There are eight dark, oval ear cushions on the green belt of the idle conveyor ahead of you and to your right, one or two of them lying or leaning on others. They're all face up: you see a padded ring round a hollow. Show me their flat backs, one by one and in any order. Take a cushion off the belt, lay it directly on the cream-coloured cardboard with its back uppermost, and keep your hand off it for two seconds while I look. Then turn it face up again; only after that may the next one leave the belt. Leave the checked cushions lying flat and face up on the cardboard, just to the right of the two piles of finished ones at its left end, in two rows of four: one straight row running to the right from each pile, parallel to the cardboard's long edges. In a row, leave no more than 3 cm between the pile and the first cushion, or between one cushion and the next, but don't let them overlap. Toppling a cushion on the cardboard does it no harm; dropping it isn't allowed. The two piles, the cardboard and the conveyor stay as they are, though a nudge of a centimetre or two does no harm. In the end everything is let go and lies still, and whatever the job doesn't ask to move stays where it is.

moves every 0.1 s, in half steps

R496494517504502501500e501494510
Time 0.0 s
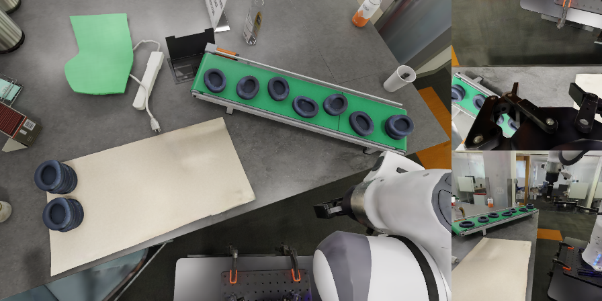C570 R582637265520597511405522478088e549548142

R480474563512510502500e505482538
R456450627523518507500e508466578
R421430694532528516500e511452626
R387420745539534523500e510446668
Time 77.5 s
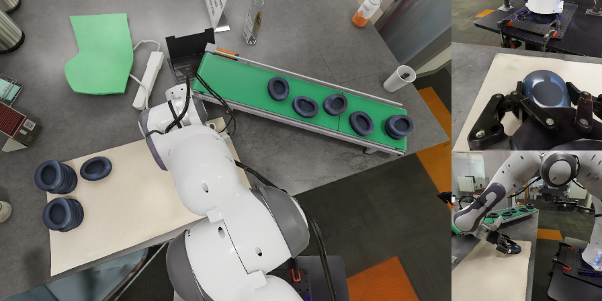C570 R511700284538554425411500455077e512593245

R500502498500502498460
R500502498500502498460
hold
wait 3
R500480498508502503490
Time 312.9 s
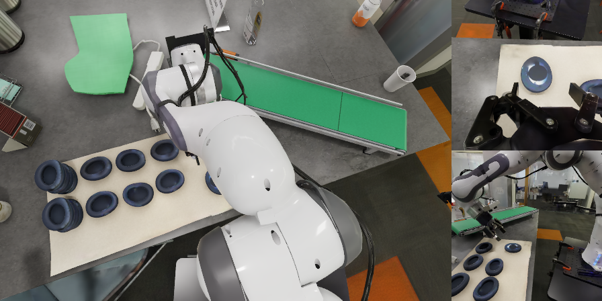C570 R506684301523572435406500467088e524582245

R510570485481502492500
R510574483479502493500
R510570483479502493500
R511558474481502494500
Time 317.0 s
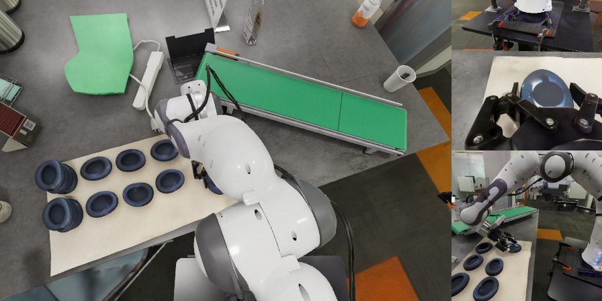C570 R513700285528554420405500467088e523593250

hold
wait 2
R500502500498500498460
R500500500498500498460
R502498500498502498460
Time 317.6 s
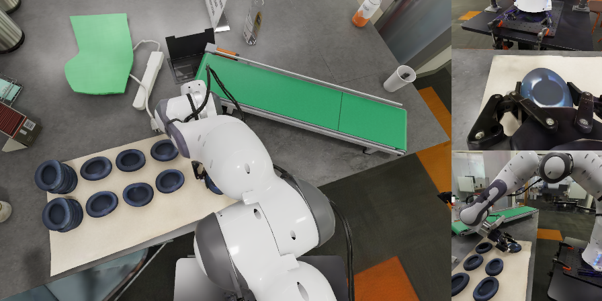C570 R513701285527554420405500467079e523593250

R502498498498502498460
R502498498498500498460
R502498498500500500460
hold
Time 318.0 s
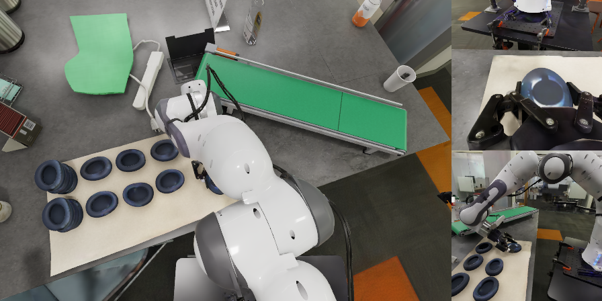C570 R513701285527554420405500468079e523592250

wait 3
R502474498508500503490
R502452498517500506490
R500418500532498510490
R500390498544496514490
R499382492551490518490
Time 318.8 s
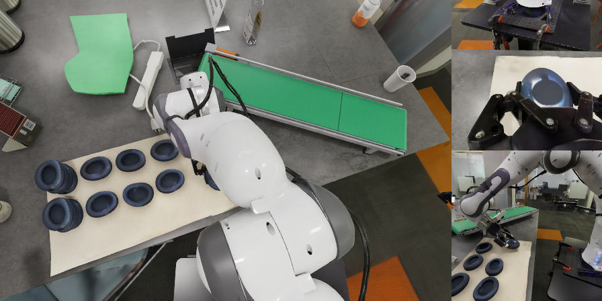C570 R511692289524565428405500468079e525582245

R500384484553484519490
R503412477551474520490
R505442475549468518490
R503472477545460518490
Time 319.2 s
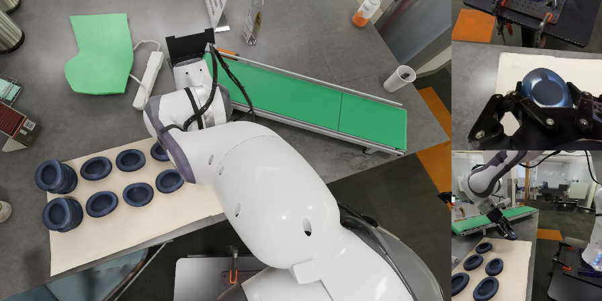C570 R509679290522582447409499459079e529562230

R501490480541456519490
R498496484539454521490
R494496489537454521490
R495494491535454524490
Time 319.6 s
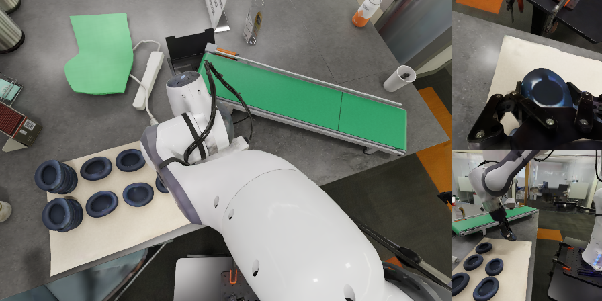C570 R507680291521592467418498442079e532553219

R493492493535452524490
R491490493536452526490
R491488491534452528490
R491488491532452530490
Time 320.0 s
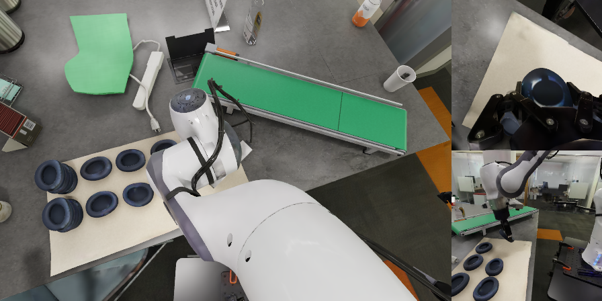C570 R504680292513598485432498426079e535548212

R489486491530452530490
R487486492528454533490
R483486492525456535490
R483486492523456537490
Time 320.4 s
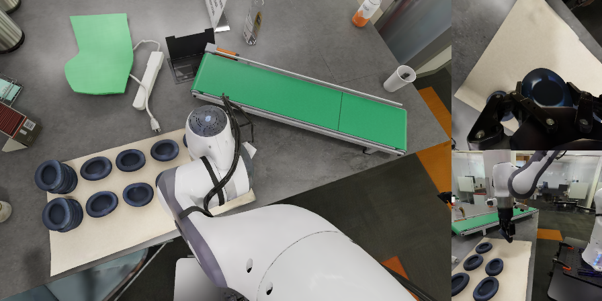C570 R501680293499600498450497413079e539545206

R483486494523456537490
R483486494521456538490
R485486496521456538490
R486486498519456538490
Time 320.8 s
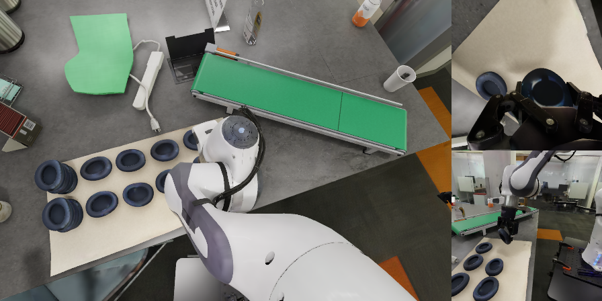C570 R497680294477597502469495405079e540544204

R486486500519456536490
R486486502517458536490
R486488500515458536490
R484492498509456537490
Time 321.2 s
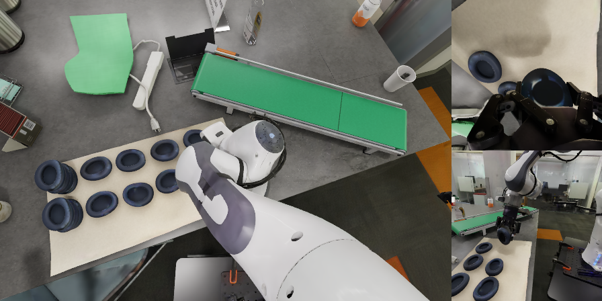C570 R494679294458591502490497401079e541545205

R480492505507456537490
R477494511503456538490
R476498515501456538490
R476502515499458538490
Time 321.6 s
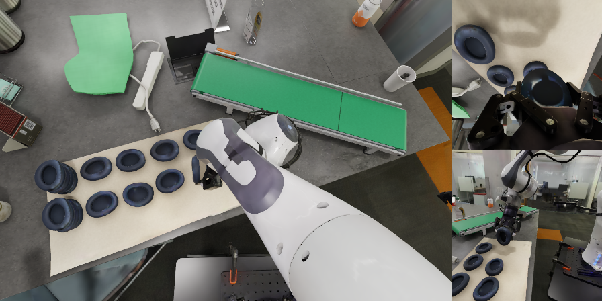C570 R491677293442581491512497401079e543547210

R478508517497460541490
R480528515495466539490
R482548515495472539490
R485564512494480533490
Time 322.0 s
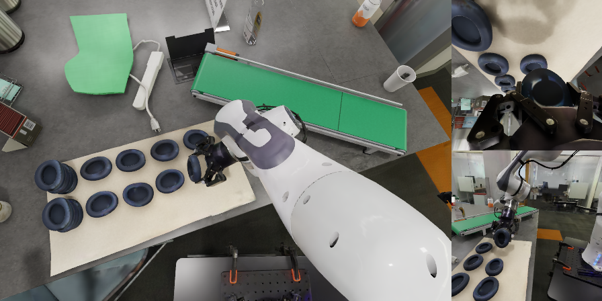C570 R489681294431569478528498404079e544552221

R487566510495486525490
R487556510497492521490
R487538508500494514490
R487526508500496512490
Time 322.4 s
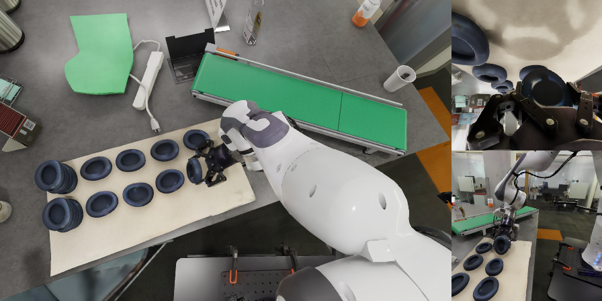C570 R488690294426562474532498405079e544559231

R491518505501498510490
R492514503501498510490
R494514503501498510490
R496514501499498510490
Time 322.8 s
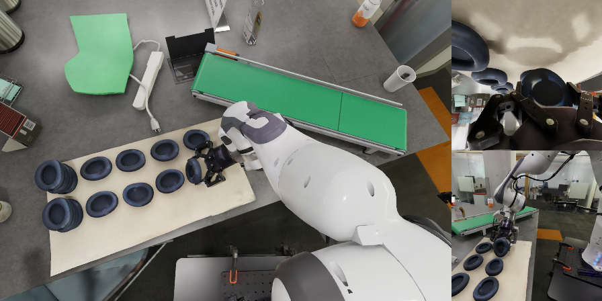C570 R487693295425560473532498405079e544562234

R496514501499500510490
R494512501501500508490
R494508501501500506490
R494502501
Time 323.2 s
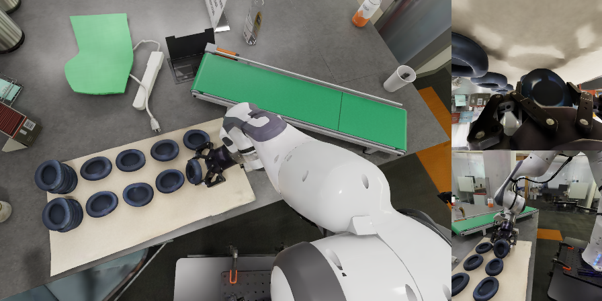C570 R487695295423558473532498405078e545564236

R494500501
R496500501
R496500501
hold
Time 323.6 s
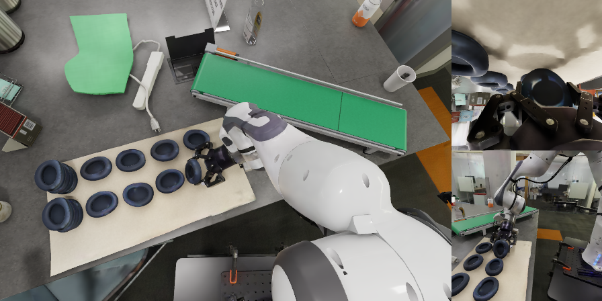C570 R486695295423557473532498405079e545564237

hold
R500500500502500502514
R500500500500500500510
R500500500500500500510
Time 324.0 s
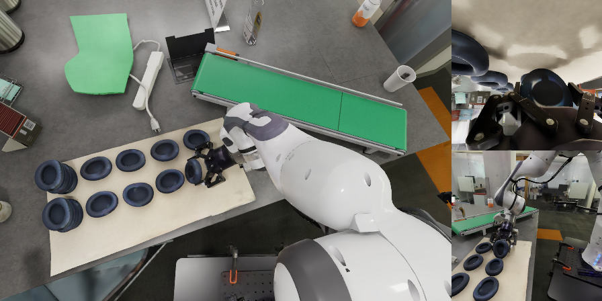C570 R486695295422557473532499405085e546564237

R500500500500500500505
hold
hold
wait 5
R519482508
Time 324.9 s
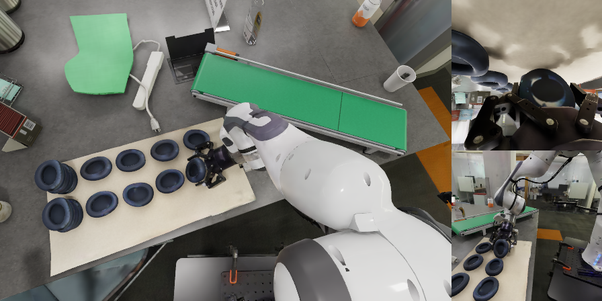C570 R486695295422557473532499405088e546564237

R538464513
R557432517504500487500
R571406515507498475500
R564390508511496458500
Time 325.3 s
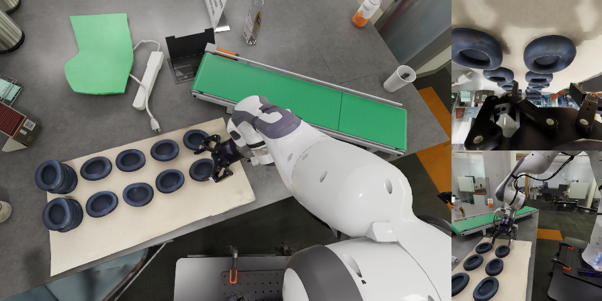C570 R493688300424561476532501405088e547561233

R550384497512498450500
R541390489515500444500
R536402483516502439500
R534420479515502446500
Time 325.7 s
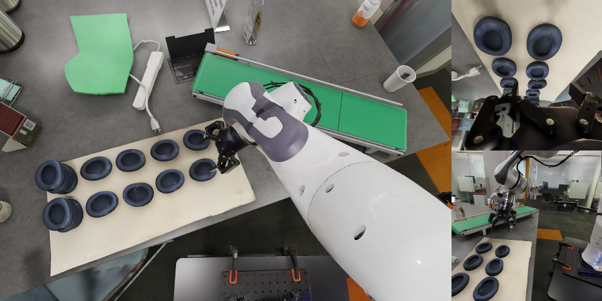C570 R498672303441578479534500406088e546551220

R534434481514504452500
R530460482510504466500
R526482484505504479500
R522496487504504487500
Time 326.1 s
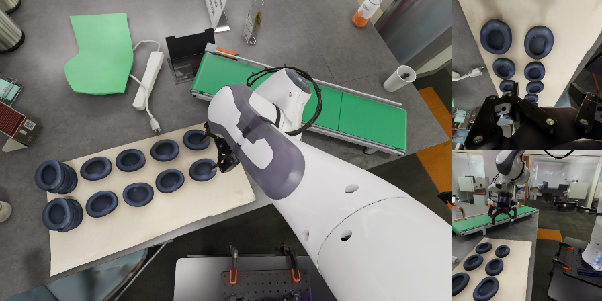C570 R500665302451586482534500406088e545546211

R521504489503504490500
R517504490503504490500
R513502490503504490500
R509498491501504492500
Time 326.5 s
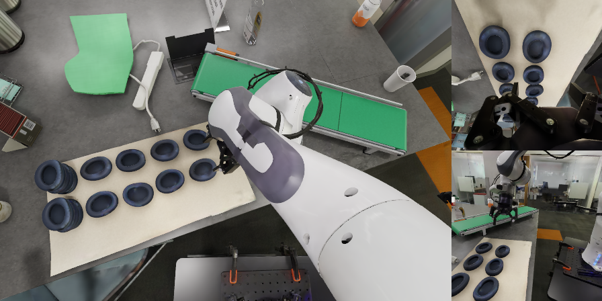C570 R501666301454587483533500406088e545546210

R505494493
R503494496
hold
hold
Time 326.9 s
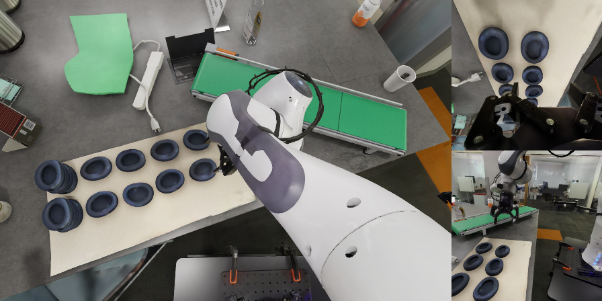C570 R502665300455588484532499405088e545545208

hold
R498504502
R498504502
R498502502
R498502502
R498502502
R498502502
R498502502
R498502502
R498502502
R498502502
R499502504
R499502504
R499500504
R499500504
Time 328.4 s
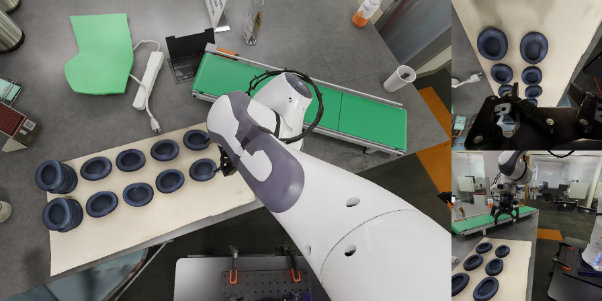C570 R502666300455588484532499405088e545545208

R499498504
R499498504
hold
hold
hold
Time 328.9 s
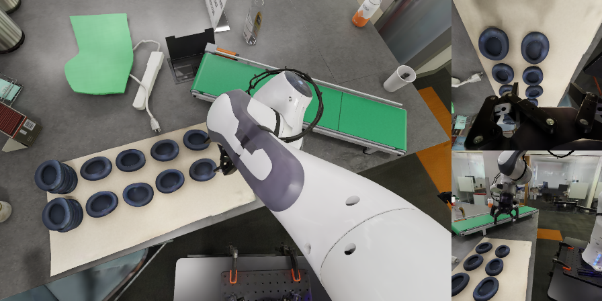C570 R502666300455588484532499405088e545546209

hold
hold
hold
hold
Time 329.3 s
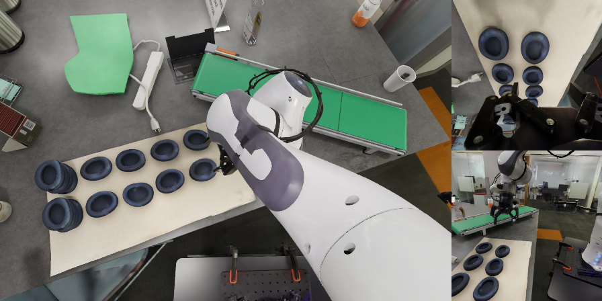C570 R502666300455588484532499405088e545546209

hold
hold
hold
hold
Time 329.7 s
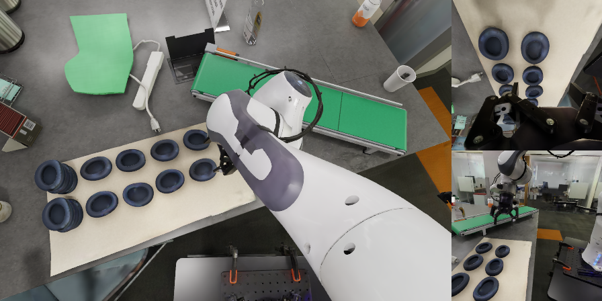C570 R502666300455588484532499405088e545546209

hold
hold
hold
hold
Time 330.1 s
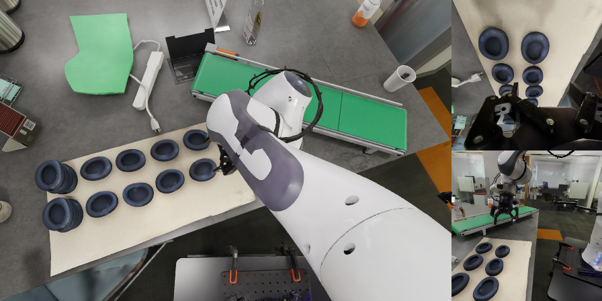C570 R502666300455588484532499405088e545546209

done
